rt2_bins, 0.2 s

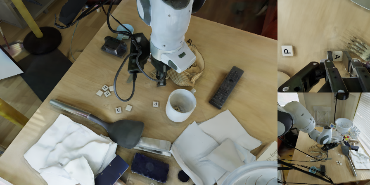R 602 73 16, 0 0 -100, -100 6 0, 25. Camera 961 -1 596, -47 0 -88, 0 100 0

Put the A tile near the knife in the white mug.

0 128 128 128 128 128 128 192
